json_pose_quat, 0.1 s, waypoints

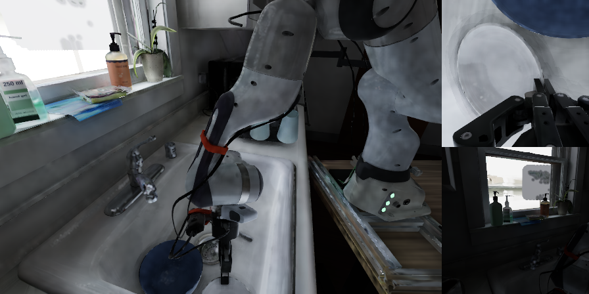R 450 177 -151, 1 52 -86, 6 -85 -52, 5. Camera 457 510 433, 1 -88 -47, -100 -1 0
{"arm": {"position": [0.450, 0.177, -0.151], "rotation": [0.268, -0.963, -0.026, -0.012], "gripper": 0.005}}

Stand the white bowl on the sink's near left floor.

{"arm": {"position": [0.457, 0.174, -0.154], "rotation": [0.266, -0.963, -0.022, -0.017], "gripper": 0.000}}
